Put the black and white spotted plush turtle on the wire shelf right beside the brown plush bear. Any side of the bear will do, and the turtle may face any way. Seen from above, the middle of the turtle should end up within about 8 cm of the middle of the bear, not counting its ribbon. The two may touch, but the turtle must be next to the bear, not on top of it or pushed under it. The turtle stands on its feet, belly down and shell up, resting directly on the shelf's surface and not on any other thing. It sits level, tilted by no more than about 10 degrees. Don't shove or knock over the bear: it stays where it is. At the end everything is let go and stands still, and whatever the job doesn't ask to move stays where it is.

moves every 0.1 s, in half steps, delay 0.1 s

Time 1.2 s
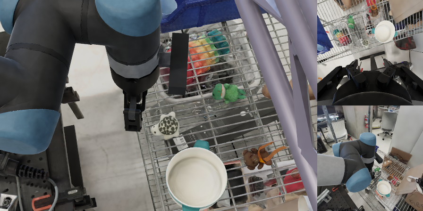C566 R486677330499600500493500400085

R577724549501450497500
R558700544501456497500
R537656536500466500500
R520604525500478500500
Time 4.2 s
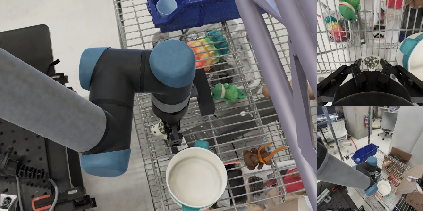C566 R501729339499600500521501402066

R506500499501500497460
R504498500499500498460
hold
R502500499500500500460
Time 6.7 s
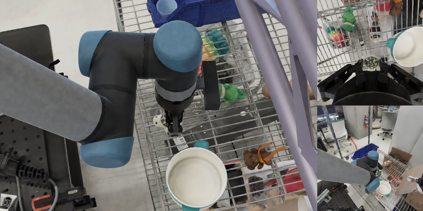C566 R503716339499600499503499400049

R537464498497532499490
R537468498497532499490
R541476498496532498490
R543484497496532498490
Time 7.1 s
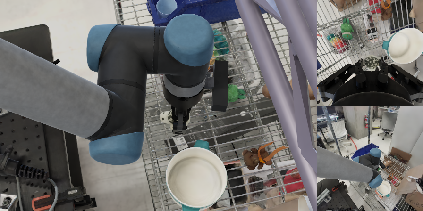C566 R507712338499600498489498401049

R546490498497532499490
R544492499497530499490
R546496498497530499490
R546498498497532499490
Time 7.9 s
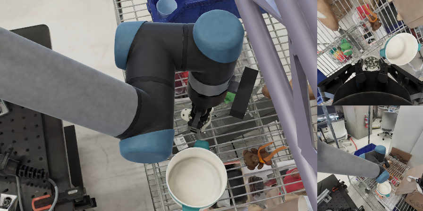C566 R517710337499600496465496406049

R547500497497532499490
R546500498497530499490
R546500498497532499490
R546500498496532498490
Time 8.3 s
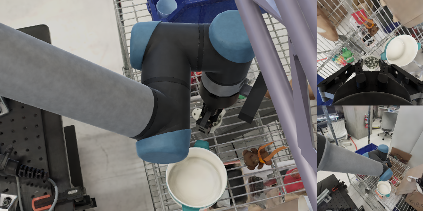C566 R524710336499600495451495413049

R546500498496532498490
R544500499496530498490
R544500499497532499490
R546502498497532499490
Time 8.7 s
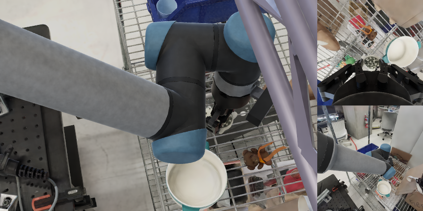C566 R530710335499600494440495420049

R546502498497532499490
R546502498497532499490
R546502498496530498490
R544502499496530498490
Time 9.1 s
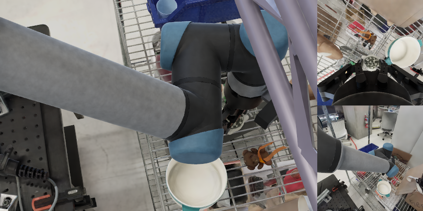C566 R535710335498600493430494429049

R542502500498530497490
R539504499498528497490
R535504499499524498490
R531506500499522498490
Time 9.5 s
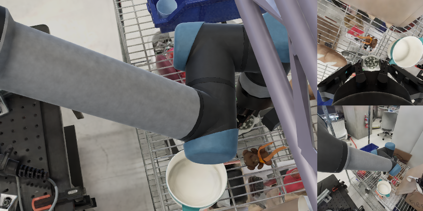C566 R540710334499600492422494438049

R526508500497520499490
R523510500497518499490
R521510499497518499490
R519510500497516499490
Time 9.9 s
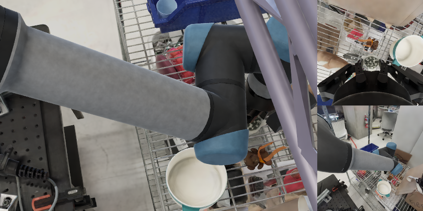C566 R544711334499600492417494445049

R517510501499514498490
R517510501499514498490
R515510502500512500490
R513508502500510500490
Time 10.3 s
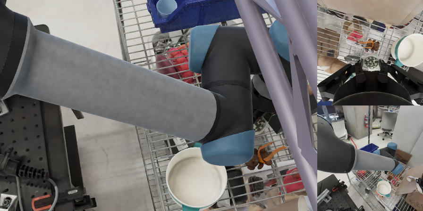C566 R546712333499600491413494450049

R510506501500508500490
R507506503500508500490
R506508501500508500490
R504508502499508498490
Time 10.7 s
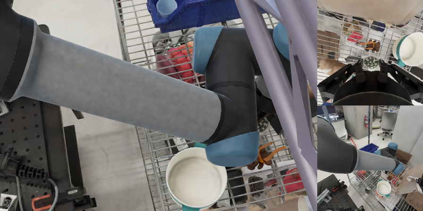C566 R548713333498600491411494454049

R503510501497508499490
R501510502497508499490
R502510503499506498490
R502508503500506500490
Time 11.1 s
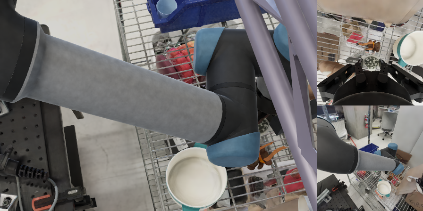C566 R548714333498600491410494457049

R502508503500506500490
R502508503500506500490
R502508503500506500490
R502508503499506498490
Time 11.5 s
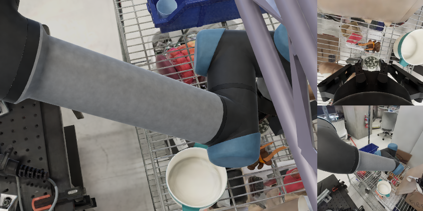C566 R548715333498600491409494460049

R502508503499506498490
R504508502499506498490
R502506503
R501506502
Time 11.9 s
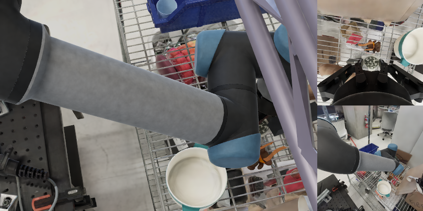C566 R549716333498600490408495462049

R499504503
R499502503
hold
hold
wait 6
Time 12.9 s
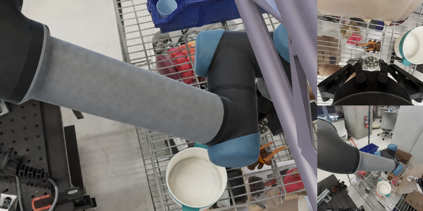C566 R549716334499599490407495463049

hold
R500510500500496500490
R501518502500494500490
R501524502500490500490
R501528502500488500490
R501528502500488500490
R500528500500488500490
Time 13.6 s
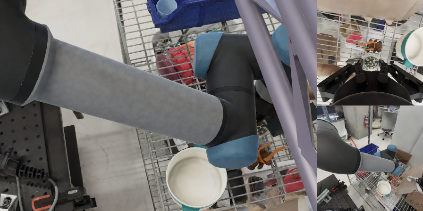C566 R549718334499599490408495460049

R500524500500490500490
R500522500500494500490
R500520500
R500518500
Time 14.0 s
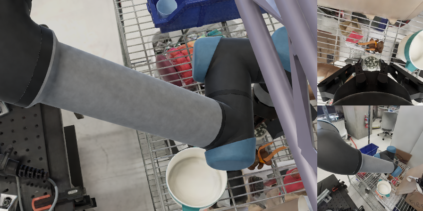C566 R549722334499599490410495456049

R500516500
R500516500
R500514500
R500514500
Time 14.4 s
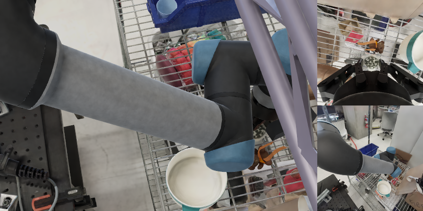C566 R549724334499599490410495456049

R500512500
R500512500
R500510500
R500510500
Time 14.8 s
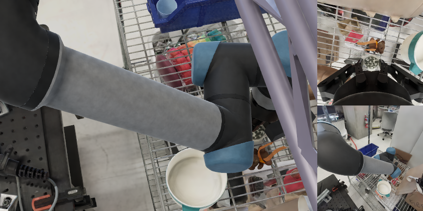C566 R549725334499599490410495456049

R500508500
R500508500
R500508500
R500508500
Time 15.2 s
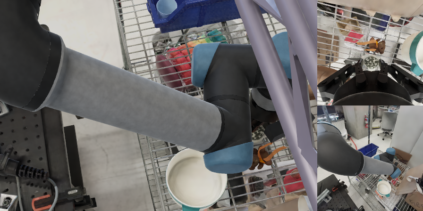C566 R549726334499599490410495456049

R500508500
R501508502
R503508501
R502508499
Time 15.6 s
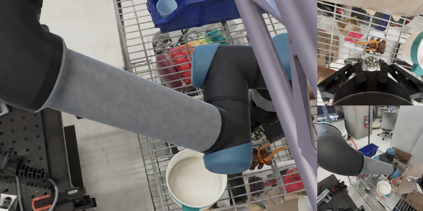C566 R549727334499599490410495456049

R502506499
R503504501
hold
hold
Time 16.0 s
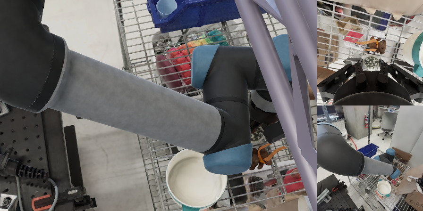C566 R548728334499599490410495456049

hold
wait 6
R500498500500498500521
R499500498500498500521
R499500498500500500521
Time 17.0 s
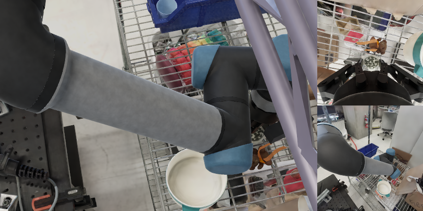C566 R549728334499599490411495456049

R499500498500500500521
R499500498500500500521
R499500498500500500508
hold
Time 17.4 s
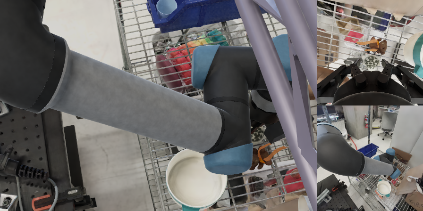C566 R549728334499599490411495455070

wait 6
R500486500
R500474500
R500462500
R500458500
R500454500
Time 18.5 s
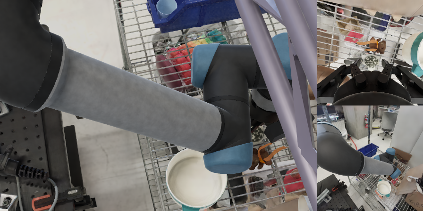C566 R549726334499599490411495455070

R500452500
R502450499
R503448501
R503446501
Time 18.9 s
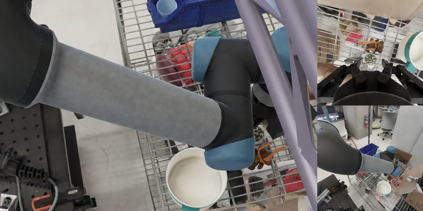C566 R548722334499599490411495455070

R503444501
R504444500500500500515
R504444500500500500515
R504444500500500500515
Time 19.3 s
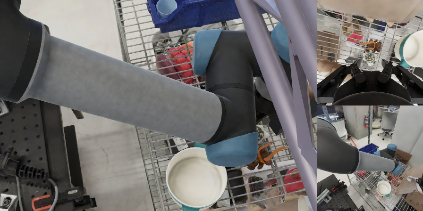C566 R548715334499599490411495455070

R504444500500500500515
R504454500500500500509
R504466500
R503478501
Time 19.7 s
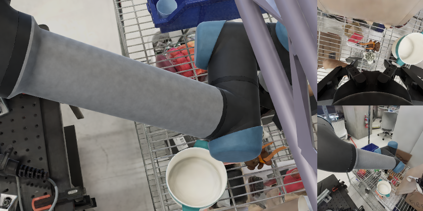C566 R548710334498599490411494455085

R503486501
R503490501
R506492501
R503494501
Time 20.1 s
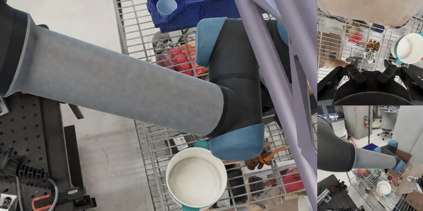C566 R548708334498599490411494455085

R503496501
hold
hold
hold
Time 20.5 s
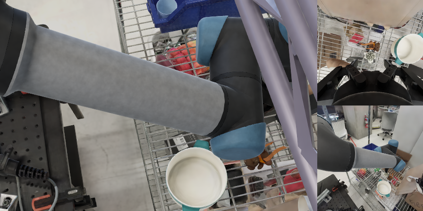C566 R549707334499599490411494455085

hold
hold
hold
hold
